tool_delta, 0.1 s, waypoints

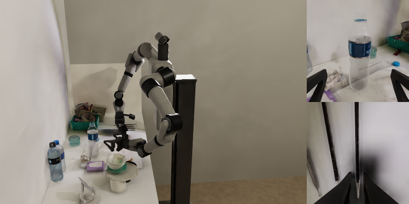R -239 916 1949, 0 100 1, 11 1 -99, 16. L -246 781 1525, -88 -3 48, 48 0 88, 89. Base. Camera 935, 0 34 94, 100 0 0

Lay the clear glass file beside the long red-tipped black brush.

R488518460501499530517 L501500500500500500501 B500500500
